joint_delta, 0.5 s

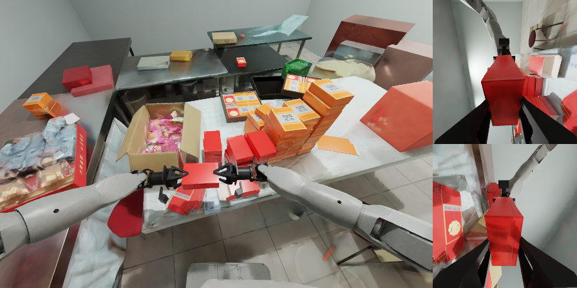R joints -35 -38 70 88 57 42 -24, 476 73 229, -6 100 2, 1 -1 100, 41. L joints 45 66 -86 -90 -61 -40 -52, 464 197 230, 8 -100 0, 0 0 -100, 42. Torso joints -331. Base. Camera 158 62 828, 63 1 -77, 1 -100 -1

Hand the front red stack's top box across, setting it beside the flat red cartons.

R498499503500499500499517 L499500500499501503501484 B500500500
